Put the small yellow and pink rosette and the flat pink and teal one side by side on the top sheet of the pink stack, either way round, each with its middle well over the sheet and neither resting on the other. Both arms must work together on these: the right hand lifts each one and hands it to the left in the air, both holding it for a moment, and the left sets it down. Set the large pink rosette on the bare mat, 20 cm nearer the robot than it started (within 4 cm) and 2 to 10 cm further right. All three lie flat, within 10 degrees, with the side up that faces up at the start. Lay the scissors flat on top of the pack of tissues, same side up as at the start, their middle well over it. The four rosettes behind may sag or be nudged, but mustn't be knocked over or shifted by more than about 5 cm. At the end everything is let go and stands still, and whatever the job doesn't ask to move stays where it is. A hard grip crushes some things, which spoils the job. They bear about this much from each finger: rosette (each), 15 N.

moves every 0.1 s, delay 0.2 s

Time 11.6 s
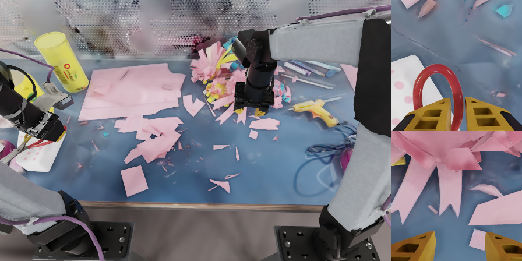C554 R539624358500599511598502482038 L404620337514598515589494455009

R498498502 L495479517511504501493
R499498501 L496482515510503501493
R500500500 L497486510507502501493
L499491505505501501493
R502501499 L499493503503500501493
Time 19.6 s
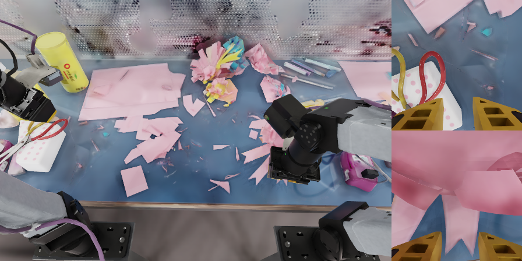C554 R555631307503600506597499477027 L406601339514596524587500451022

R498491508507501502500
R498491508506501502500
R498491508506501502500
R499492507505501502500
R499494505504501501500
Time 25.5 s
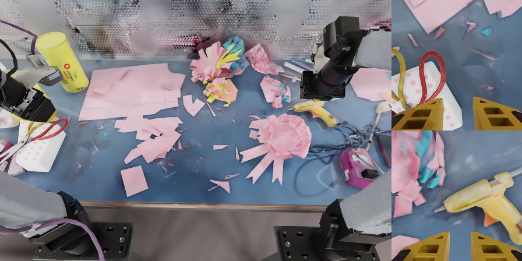C554 R585619370510591541598497482011 L406601339514596524587500451022

R508498566520496501500
R505491554518496501500
R502483540515497502500
R500480531513497502500
R499481525511498502500
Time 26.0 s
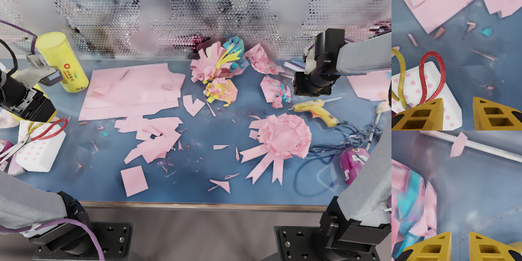C554 R589628385510586550599498484010 L406601339514596524587500451022

R499484521509498502500
R498485519508498503500
R498485518508498503500
R499487516507498502500
R499492511505499502500
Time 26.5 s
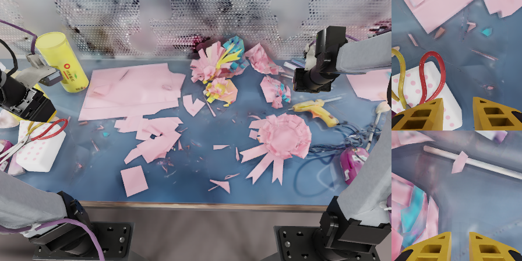C554 R589625389509583556599499485010 L406601339514596524587500451022

R499497505
hold
hold
hold
hold
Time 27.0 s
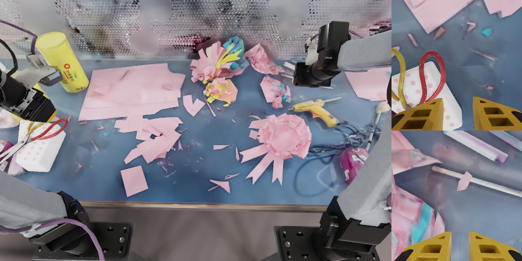C554 R588623392507580560599502486010 L406601339514596524587500451022

R499504503
R497507507
R495513515
R493516522500499499500
R495516526
R496516526
R495514520
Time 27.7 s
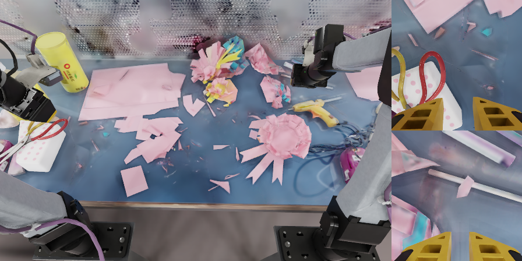C554 R589629398507581558599502486010 L406601339514596524587500451022

R494513515
R493511507
R492509504
R489505499
R486504496
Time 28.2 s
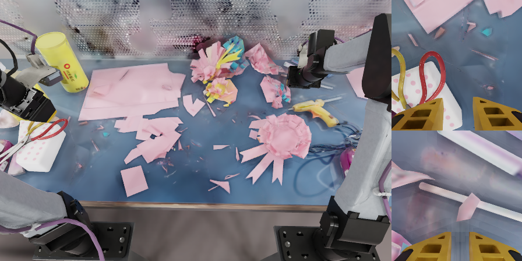C554 R590635403507581559599502486010 L406601339514596524587500451022

R483505490
R482507484
R480505479
R478503475
R472504470496501500500
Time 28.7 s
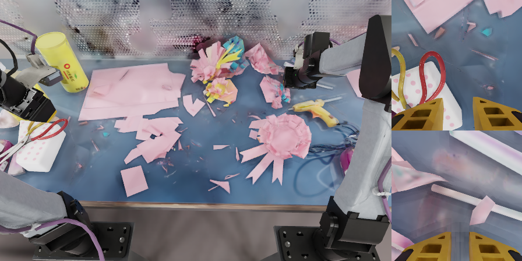C554 R587635403506578562599502487010 L406601339514596524587500451022

R471504467495501500500
R473505466495501500500
R474506465495501499500
R476506466495501499500
R477506466495502499500
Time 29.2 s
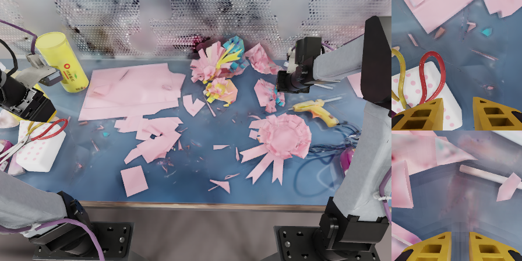C554 R578635397505577563599504488010 L406601339514596524587500451022

R481506469494502499500
R485506472494502498500
R491503476494502498500
R495500478494501498500
R497490480494501498500
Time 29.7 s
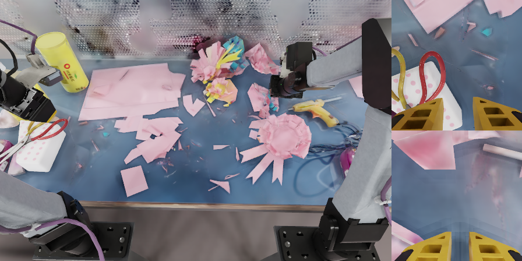C554 R572634393505577563599504488010 L406601339514596524587500451022

R498479481494501498500
R493471481491495497516
R488465483489489497516
R477466481483478495539
R468473474477469495530
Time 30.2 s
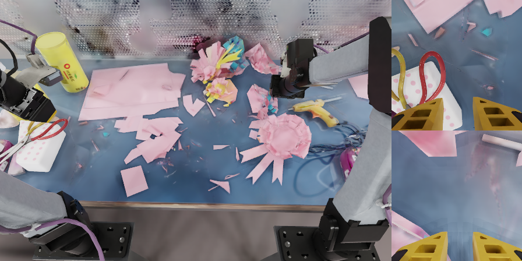C554 R572630390504582558599502489025 L406601339514596524587500451022

R461483466472463494540
R459493459469461494527
R466505458470466495527
R473516457471473495513
R484518460477482497506
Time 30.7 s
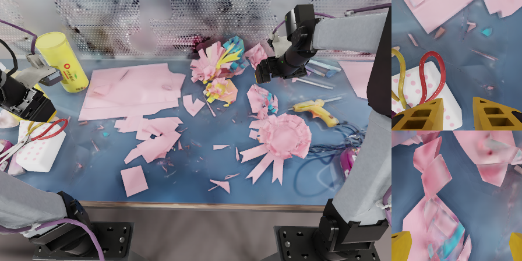C554 R561618390492591541597497526087 L406601339514596524587500451022

R490513467483489498500
R492507475489493499500
R493504482492495499500
R493503485493496499500
R493503486494497499500
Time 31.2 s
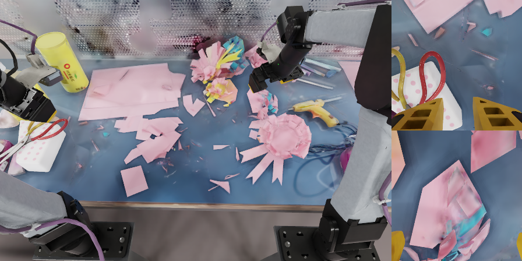C554 R559621383490596526592500538093 L406601339514596524587500451022

R494503487495497500500
R496503490496498500500
R499502493
R500502496
R500501498
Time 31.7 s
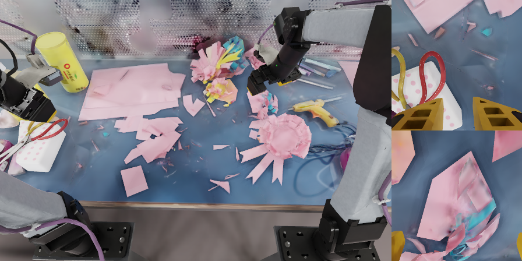C554 R557622380489597521591501541093 L406601339514596524587500451022

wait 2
R499505503
R498509507
R496516514500501500500
R493522521
R493521526
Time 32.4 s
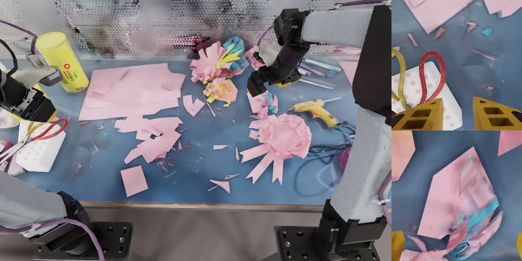C554 R557624380489598519591502541093 L406601339514596524587500451022

R493518528504502500500
R496513524505503501500
R498510520506503501500
R500509515505503500500
R500511513505503500500
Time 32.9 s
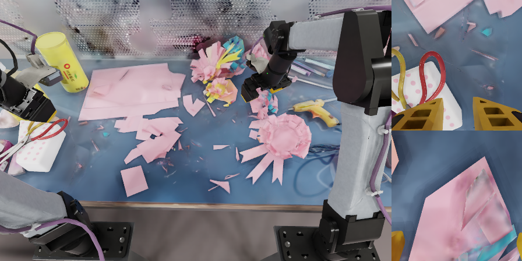C554 R554633384489598517591503542093 L406601339514596524587500451022

R502512507503503500500
R503513502502503500500
R505511497501503500500
R506509495501503500500
R506505496502503500500
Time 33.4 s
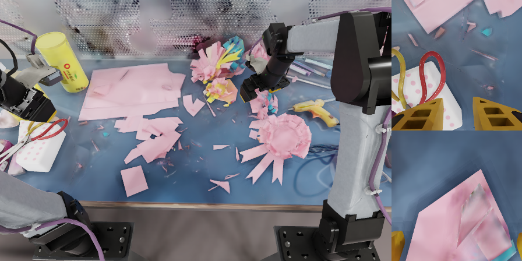C554 R554636386489598519591502542093 L406601340514596524587500451022

R506504496502503500500
R506504496
R505504496
R505504495
R505504495
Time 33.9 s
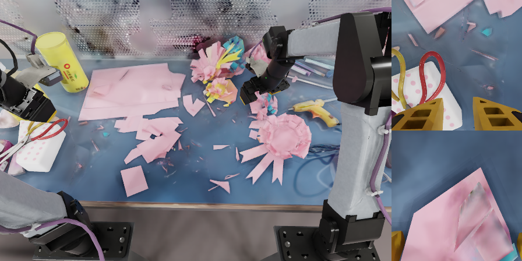C554 R554636385489597521591501542093 L406601340514596524587500451022

R505504496
R504504496
R504504496
R504504496
R504504496
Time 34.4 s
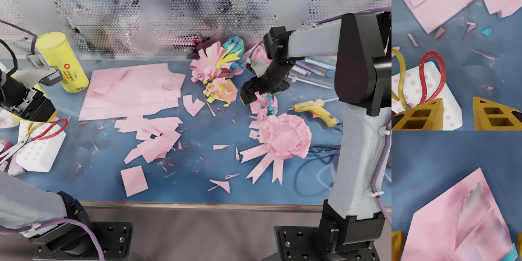C554 R554636385488597522591501541093 L406601340514596524587500451022

R503504497
R503504497
R503503498
R503503498
R503503498
R503503498
R503503498
R502503498
R502503498
R502503498
R502503498
R502503498
R502503498499500499495
R502503498499500499495
R502503498499500499495
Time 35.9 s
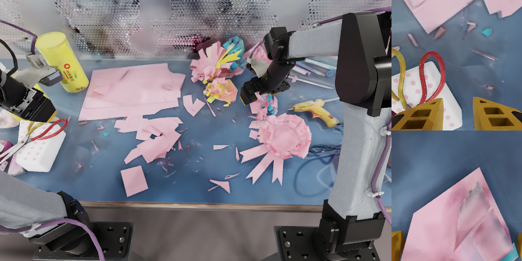C554 R554636385488597523591502541091 L406601340514596524587500451022

R502503498499500499495
R502503498499500499495
R502503498499500499495
R502501499499500499508
R501498499
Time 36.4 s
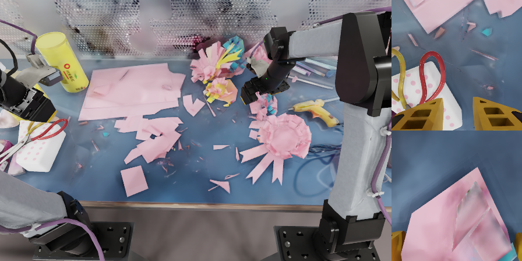C554 R554636385488597523591502541088 L406601340514596524587500451022

R501493499
R500487498
R498477496500500500500 L508500501502501498500
R496468494 L516500502503503497500
R487456489500504500500 L536501504506507493512
R477443488502508501500 L551500505510510491512
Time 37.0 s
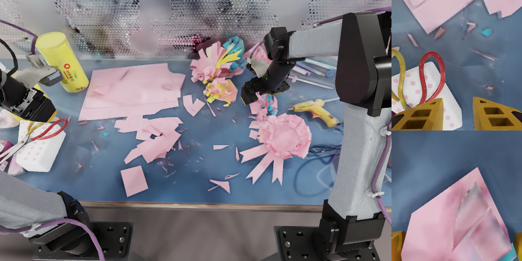C554 R555636383489597521591502541088 L408602340515596524587499450022

R464436491506515501500 L568497507514512488518
R450431496510520502500 L576494510517513485512
R446438499511526502500 L583494514519514483520
R449446501512531502500 L586494516520514481514
R454454501512535502500 L589494518520514480520
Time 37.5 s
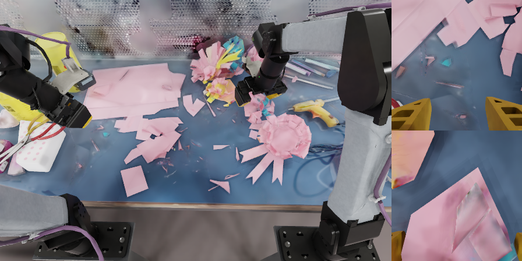C554 R544627373494599514597502526088 L434604341532590529574495433051

R457457501512538503500 L589491520521514479513
R454458501512540503500 L586489522521513479518
R452460501512541503500 L582487523522512479512
R454466500511539503500 L573484524521510480515
R459477497508536502500 L566484524519509481509
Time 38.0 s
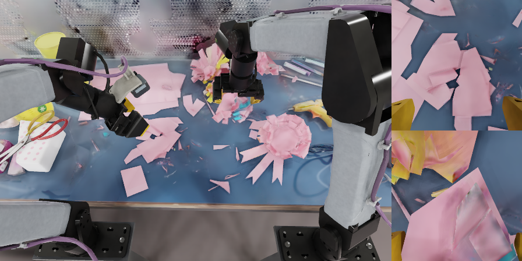C554 R527620368504598518599499486088 L469608343558575532554494416081

R471483498506529502500 L550486522515506484508
R480483501506522502500 L538486519513504487500
R487480505507514502500 L522486515510502490500
R489479507507508502500 L512487511508500492500
R489480509507504502500 L506490508505500494500
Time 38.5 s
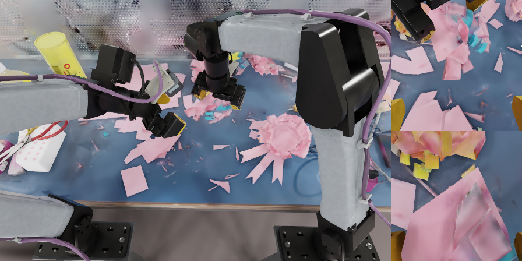C554 R518620364511598517589498455088 L488606348571561535544499410092

R488482509507501502500 L504493505504500496500
R487482509507500503500 L503494504503500497500
R487482509507500503500 L503494504503500497500
R488483508507499503500 L502496503502500497500
R493488506505500502500 L501497502
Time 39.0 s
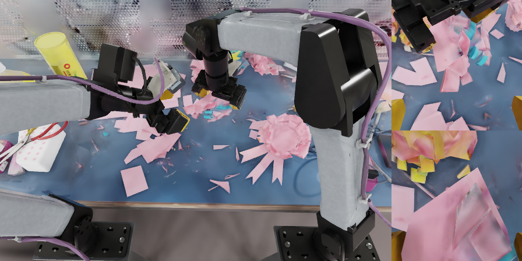C554 R517618365511598518587499452088 L489605350573558537545501411092

R497493504503500501500
R499494504
R499495503
R500496502
R500497501
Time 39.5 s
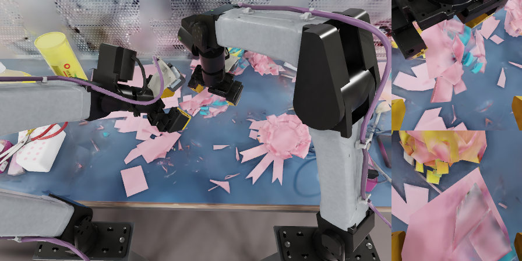C554 R515616366510597522588501452088 L490604350574556537544501410092

R499497501
R499497501
R500497501
R499497501
R499497501
R499497501
R500497501
R500497501
R500497501
R500497500
R500497500 L503505501
R500498500 L505509502501500500500
L510516506502499499500
L515518510504499498500
L519516514505498498500
L519511519506497498500
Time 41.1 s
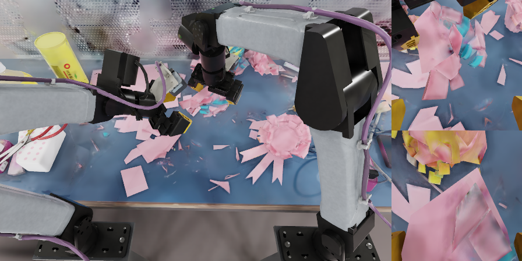C554 R515615366510597522588502452088 L492610349575557535543498410092

L517504520507497499500
L515500519507497499500
L513495518506497499500
L512491518506497499500
L512489519506496499500
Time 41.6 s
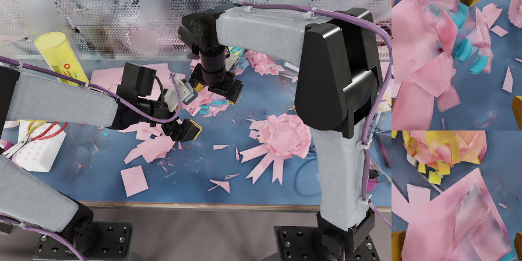C554 R515615366510597522588502452088 L498618351575557534543498410092

L513486520507497498500
L512486519507497498500
L510486518507497498500
L508486517507497499500
L507485516507497499500
